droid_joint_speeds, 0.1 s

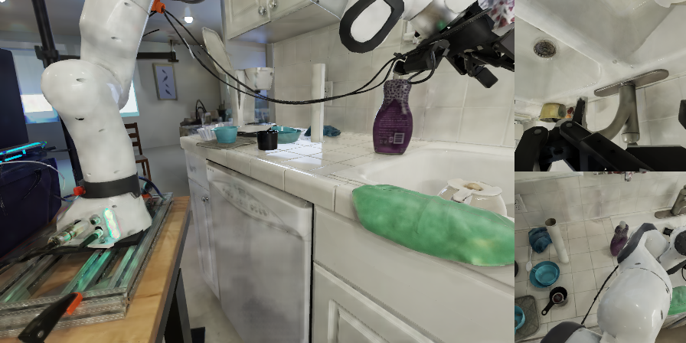R joints 5 26 -20 -100 35 171 -26, 794 -215 378, 71 -18 -68, 25 97 0, 83. Camera 271 -621 375, 12 95 -28, 99 -14 -4

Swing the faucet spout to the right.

[-0.01, 0.00, 0.01, 0.00, 0.01, 0.00, -0.01, 0.00]
